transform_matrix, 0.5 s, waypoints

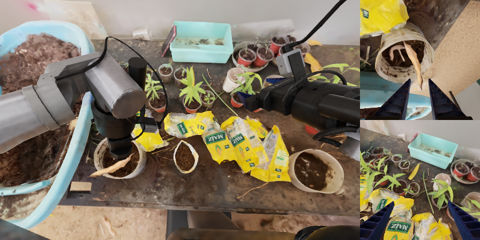R 437 -89 321, 69 34 -64, 44 -90 0, 103. L 239 322 233, -33 20 -92, -87 -44 22, 36. Camera 181 127 732, 33 1 -94, 2 -100 0
right matrix: 0.575 0.443 0.688 0.437 0.286 -0.897 0.338 -0.089 0.767 0.002 -0.642 0.321; gripper: 0.103
left matrix: 0.359 -0.872 -0.334 0.239 -0.878 -0.437 0.197 0.322 -0.317 0.222 -0.922 0.233; gripper: 0.036

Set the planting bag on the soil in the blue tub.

right matrix: 0.574 0.444 0.688 0.437 0.286 -0.896 0.339 -0.089 0.767 0.002 -0.642 0.321
left matrix: -0.002 -0.979 -0.206 0.288 -0.998 0.016 -0.068 0.171 0.070 0.205 -0.976 0.246
